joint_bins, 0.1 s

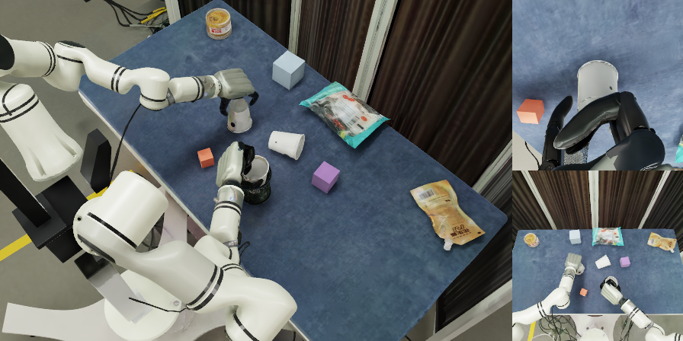R joints 19 -93 20 -101 -92 37 -99, 353 -92 110, 47 -13 -87, 26 97 0, 59, tips -30 90 122, -46 140 136, -44 80 83, -55 83 62, -71 78 52. L joints -42 -116 -55 -85 -165 -57 -65, 476 110 69, -7 -26 -96, 97 -25 0, 69, tips 29 84 126, 49 141 139, 49 78 90, 57 81 65, 73 79 54. Camera -39 -554 1080, 35 40 -85, 74 -67 -1

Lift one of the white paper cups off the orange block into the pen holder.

128 128 128 129 127 129 130 155 128 128 128 128 128 128 128 128 128 128 128 128 128 128 128 128 128 129 128 128 128 127 192 128 128 128 128 128 128 128 128 128 128 128 128 128 128 128
